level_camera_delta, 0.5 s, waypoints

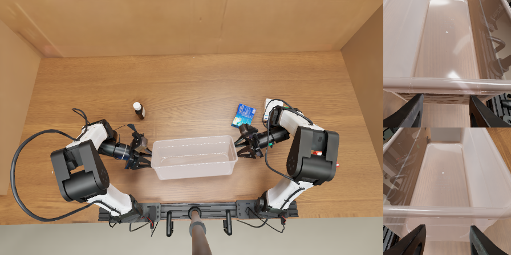R 174 796 174, -87 40 -27, -7 45 89, 42. L -154 803 137, 88 45 -18, 6 -48 -88, 42. Camera 912, 0 95 32, 100 0 0

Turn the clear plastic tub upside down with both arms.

R498496443451519515499 L515491458454483476501
